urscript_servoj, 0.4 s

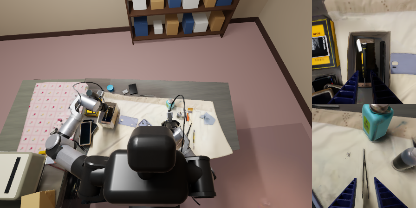R joints -6 -19 29 -118 6 70 -58, 389 -137 60, 67 7 -74, 11 -99 0, 34. L joints -38 64 -26 -91 64 77 73, 454 343 142, 31 -5 -95, -17 -99 0, 24. Camera -27 -39 1243, 43 0 -90, 0 -100 0
servoj([-0.0994, -0.3369, 0.5143, -2.0660, 0.0961, 1.2151, -1.0188]) # right
rq_move(171) # right
servoj([-0.6574, 1.1205, -0.4578, -1.5963, 1.1096, 1.3401, 1.2807]) # left
rq_move(196) # left

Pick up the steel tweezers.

servoj([-0.0987, -0.3195, 0.5267, -1.9487, 0.1226, 1.1170, -0.9963]) # right
rq_move(172) # right
rq_move(197) # left
